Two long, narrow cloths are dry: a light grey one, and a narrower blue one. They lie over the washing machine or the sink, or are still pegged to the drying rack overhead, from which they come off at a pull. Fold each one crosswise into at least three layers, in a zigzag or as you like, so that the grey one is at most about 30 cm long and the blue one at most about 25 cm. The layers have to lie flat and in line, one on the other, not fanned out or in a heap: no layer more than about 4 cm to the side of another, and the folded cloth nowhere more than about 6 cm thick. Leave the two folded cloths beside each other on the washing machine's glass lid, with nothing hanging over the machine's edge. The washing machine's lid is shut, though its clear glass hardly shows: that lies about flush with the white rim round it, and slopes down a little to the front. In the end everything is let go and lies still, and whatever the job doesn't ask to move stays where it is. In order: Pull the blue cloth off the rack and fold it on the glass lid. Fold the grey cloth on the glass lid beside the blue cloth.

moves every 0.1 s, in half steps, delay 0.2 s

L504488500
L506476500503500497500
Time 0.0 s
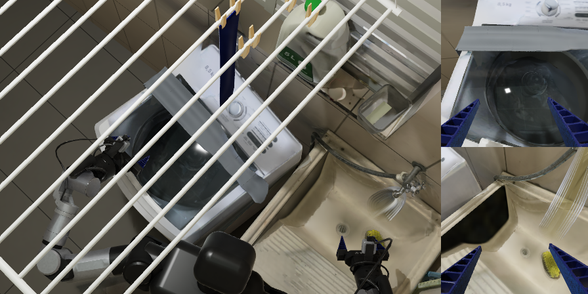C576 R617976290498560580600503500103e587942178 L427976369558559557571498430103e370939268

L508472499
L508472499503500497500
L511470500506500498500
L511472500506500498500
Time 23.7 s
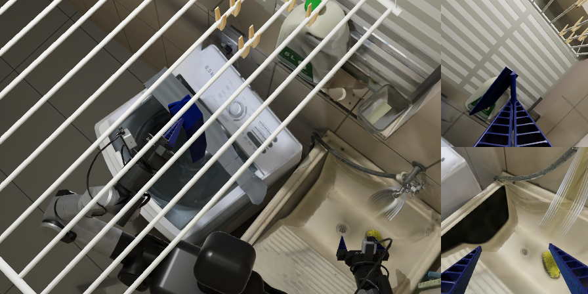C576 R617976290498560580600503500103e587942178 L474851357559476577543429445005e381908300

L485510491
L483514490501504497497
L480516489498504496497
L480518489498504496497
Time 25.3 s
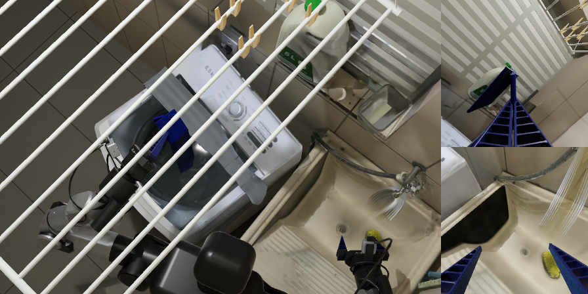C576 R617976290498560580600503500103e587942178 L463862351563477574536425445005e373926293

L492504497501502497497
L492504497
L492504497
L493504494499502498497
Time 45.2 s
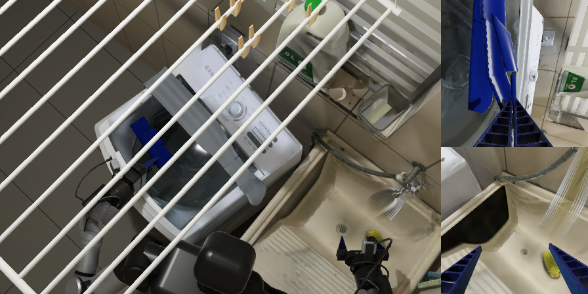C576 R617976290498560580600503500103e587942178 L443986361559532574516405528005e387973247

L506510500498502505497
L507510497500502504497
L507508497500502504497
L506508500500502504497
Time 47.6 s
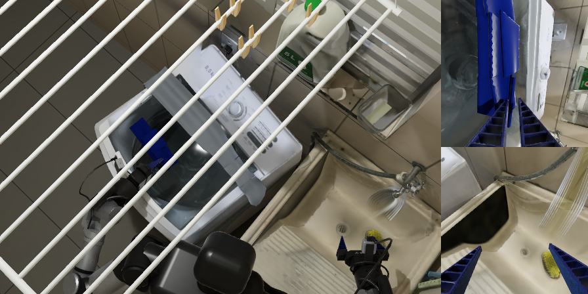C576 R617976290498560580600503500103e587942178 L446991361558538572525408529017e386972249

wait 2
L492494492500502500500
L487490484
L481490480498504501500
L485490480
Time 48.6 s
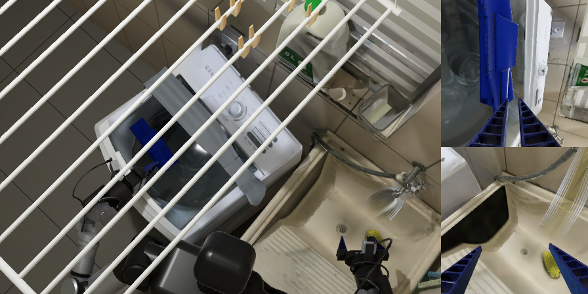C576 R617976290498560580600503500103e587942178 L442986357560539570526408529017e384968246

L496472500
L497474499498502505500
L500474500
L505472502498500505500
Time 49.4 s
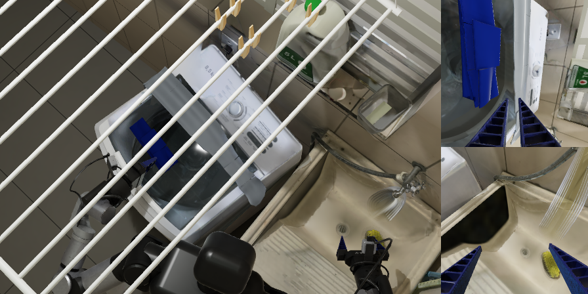C576 R617976290498560580600503500103e587942178 L442975358558545568530410533017e377960252

L508478503
L514488503496502506521
L524494505492502508521
L530492505495504509511
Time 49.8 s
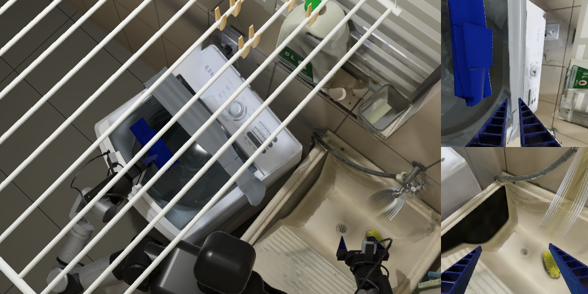C576 R617976290498560580600503500103e587942178 L444971359556548567532412536026e374955258

L530494505495502509500
L528494505495502509500
L530492505495504509500
L528494505493504509500
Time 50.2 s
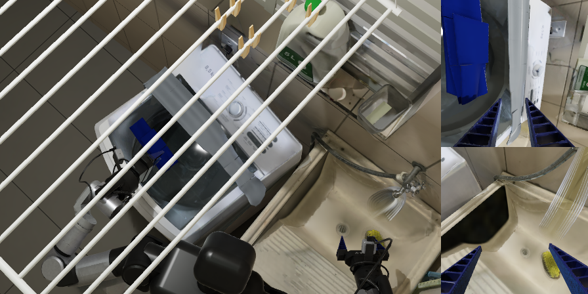C576 R617976290498560580600503500103e587942178 L449969361554554565537416539037e371949266

L521494504497504508500
L519496505496502506519
L524498505494500507519
L528500505495502509510
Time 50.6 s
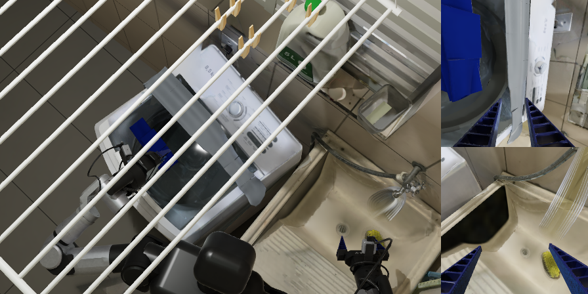C576 R617976290498560580600503500103e587942178 L454968362553559561542419542046e370942276

L530500505495502509500
L528500505494502507500
L526498504494502507500
L526500504494502507500
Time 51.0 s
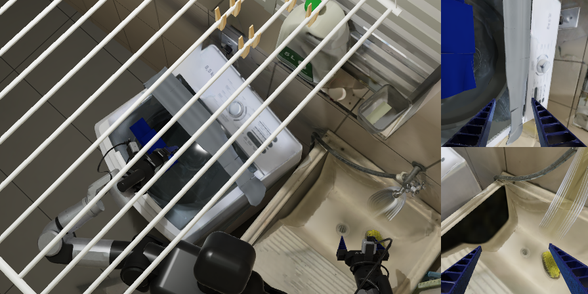C576 R617976290498560580600503500103e587942178 L460968363550564558546423544055e371934286

L526500504495502509500
L528500504494502507518
L529500501494502507518
L529500501494502507510
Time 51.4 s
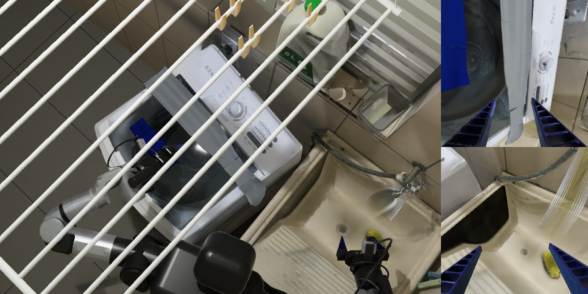C576 R617976290498560580600503500103e587942178 L466968364547569555550428547063e374925294

L529498501495502509500
L529498501495502509500
L528500499496502506500
L528500499496502506500
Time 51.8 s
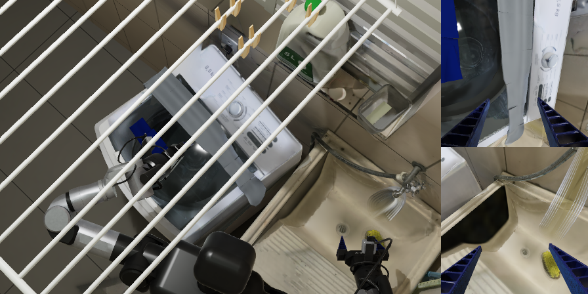C576 R617976290498560580600503500103e587942178 L472968364544574551555433550073e379916301

L526500500494502507500
L526500500494502507508
L525502498493502509508
L526502495491502510500
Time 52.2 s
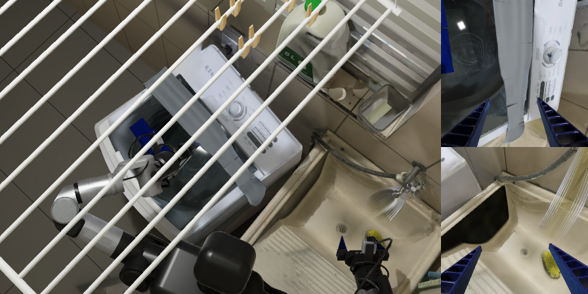C576 R617976290498560580600503500103e587942178 L477968363542578547558437551076e386906307

L528500495493502509500
L529498496493502509500
L528500495491502510500
L517500499496500506500
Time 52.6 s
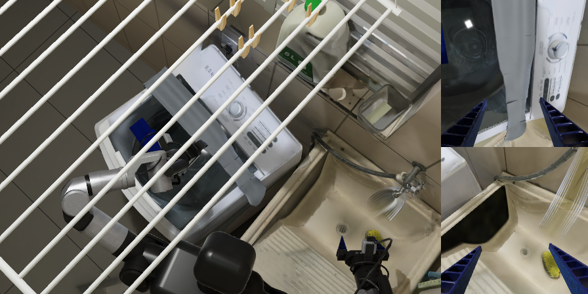C576 R617976290498560580600503500103e587942178 L483969362536583541564445554080e395898311

L516502497496500506508
L520504491493502509508
L527502491493504509500
L525504492493502509500
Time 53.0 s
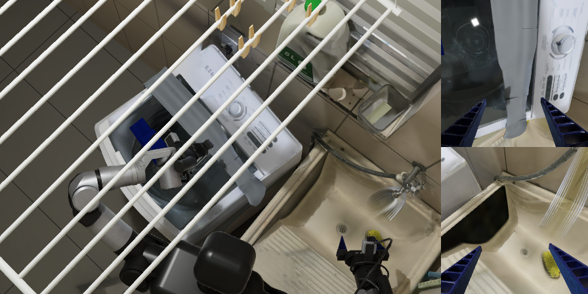C576 R617976290498560580600503500103e587942178 L488969360532587537567451556087e403892314

L525504492493502509500
L525504492493502509500
L519502494495502509500
L518502492495502509508
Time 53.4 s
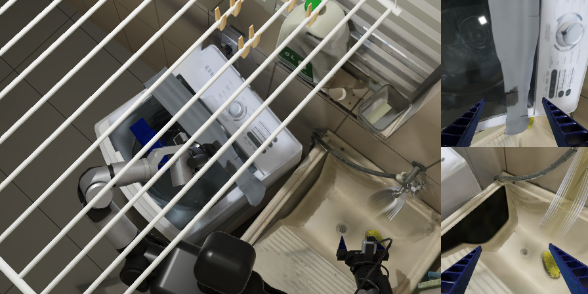C576 R617976290498560580600503500103e587942178 L493970358527591532570458557088e412888317

L521504489493502509508
L526504489493502509505
L526504489493502509500
L524504490493502509500
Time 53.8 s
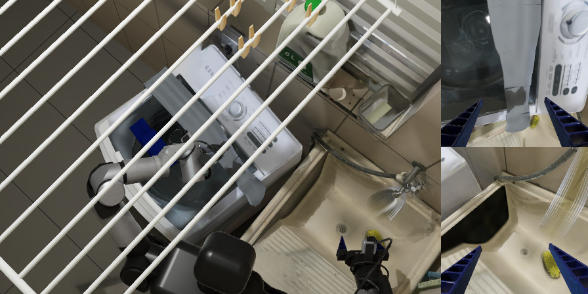C576 R617976290498560580600503500103e587942178 L498970356522594527574466558096e420886318

L522504491492502508500
L520504491494500507500
L511502495496500506500
L510502493496502506508
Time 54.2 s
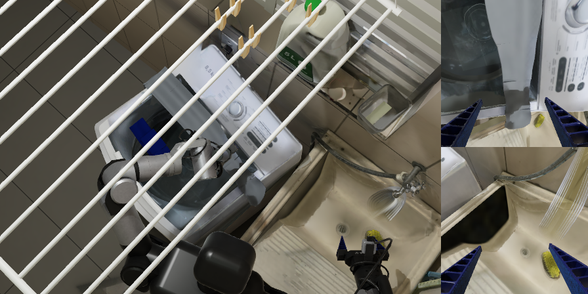C576 R617976290498560580600503500103e587942178 L502971354517596522576473559096e428885320

L513504495495502504508
L516504491495502504500
L512502493496500506500
L512502493496500506500
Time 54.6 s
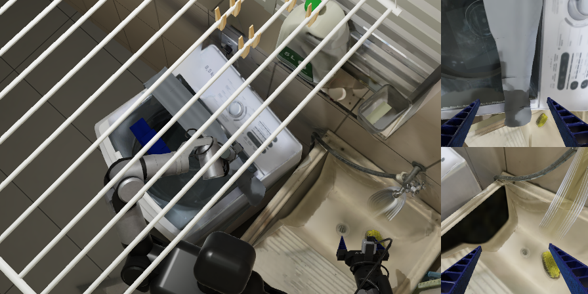C576 R617976290498560580600503500103e587942178 L505972353515597519577477559103e433885321

L511502495
L509502496497502503500
L508502494
L508502494497500503500
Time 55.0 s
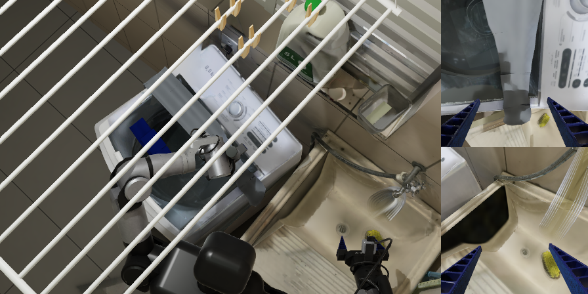C576 R617976290498560580600503500103e587942178 L507972352512598517578480559103e438886321

L507504495498500505500
L507504495498502505500
L508502494
L508502494497500503500
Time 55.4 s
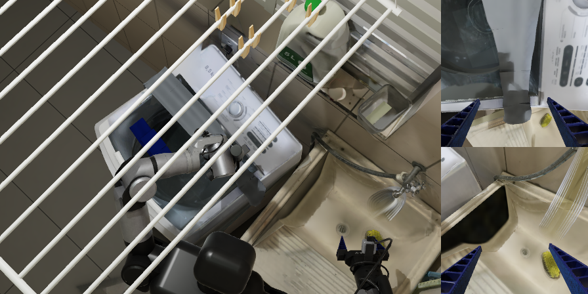C576 R617976290498560580600503500103e587942178 L509972351510598515579483559103e441886322

L507502495e511514511
L507502495497500503500e510514513
L508502494495502504500
L508502494
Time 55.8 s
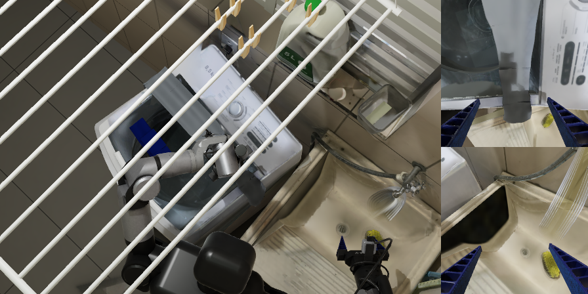C576 R617976290498560580600503500103e587942178 L510972350508599514579486559103e443887323

L506502498
hold
hold
hold
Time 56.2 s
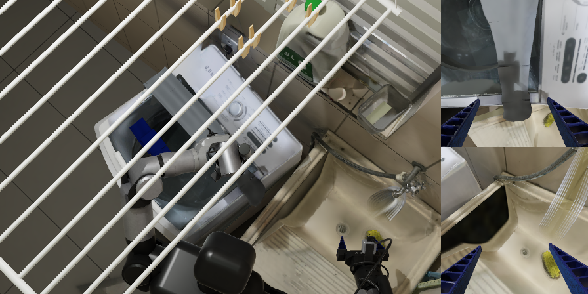C576 R617976290498560580600503500103e587942178 L512972350507599512580487559103e445888324

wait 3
L498512501500500500496
L498524501
L498532501
L499532503
L499530503
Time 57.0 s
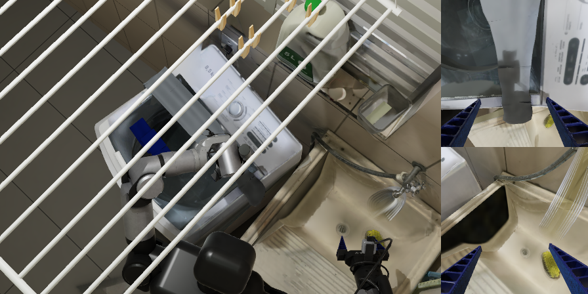C576 R617976290498560580600503500103e587942178 L512976350507599512580487559100e445889324

L498522501
L498522501499500503494e501518513
L499526503498500501494e502520514
L501526502
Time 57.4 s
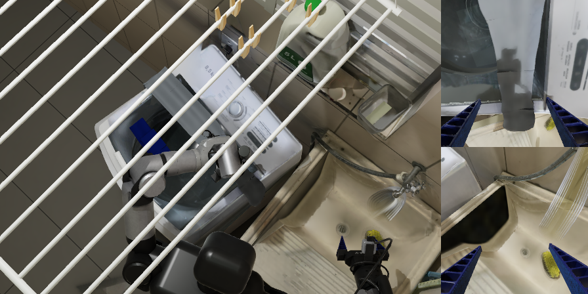C576 R617976290498560580600503500103e587942178 L511981351506599512580488559097e446891326

L499520503
L498520501
L500520500
L500518500
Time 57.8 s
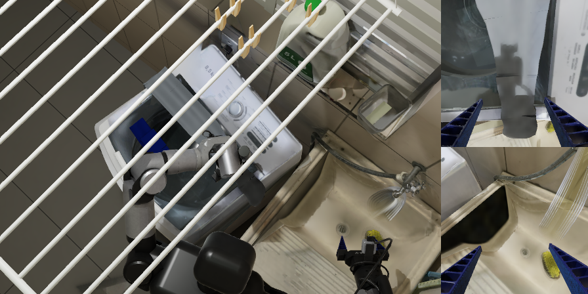C576 R617976290498560580600503500103e587942178 L512985351506599511580488559094e446894328

L498516501
L498512501e498516510
L500510500e497518512
L502510499
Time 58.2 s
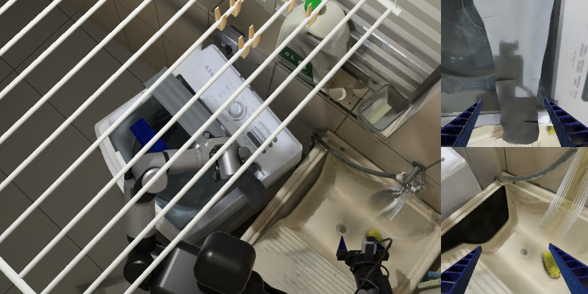C576 R617976290498560580600503500103e587942178 L511989351506599512580488559094e447895328

L500510500
L501510502
L501510502
L500510500
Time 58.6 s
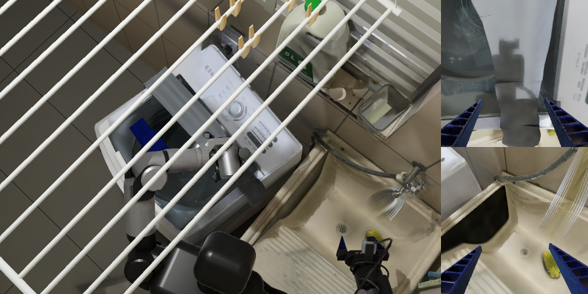C576 R617976290498560580600503500103e587942178 L512990351506599511580488559094e446898330

L501508502
L500510500
L501512502e499516509
L501512502e498518510
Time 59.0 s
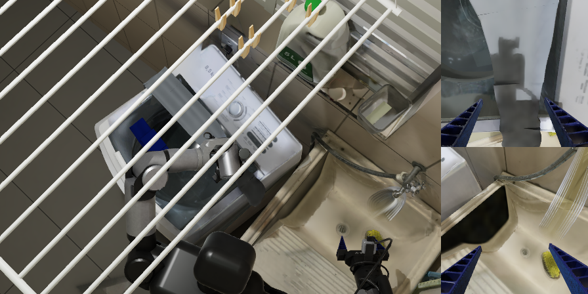C576 R617976290498560580600503500103e587942178 L512992351506599511580488559094e447899330

L499510498
L500508500
L500506500
L500504500
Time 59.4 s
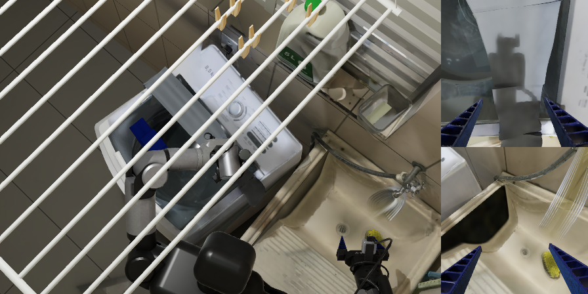C576 R617976290498560580600503500103e587942178 L512994351506599511580488559094e446900331

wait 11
L498504501
L498506501
L497506499
L497506499
L497506499
L497506499
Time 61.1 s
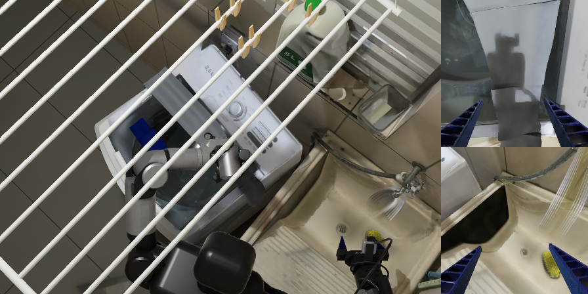C576 R617976290498560580600503500103e587942178 L512994352507599512580488559093e446901332

L497504499
L497504499
L497504499
L497504499
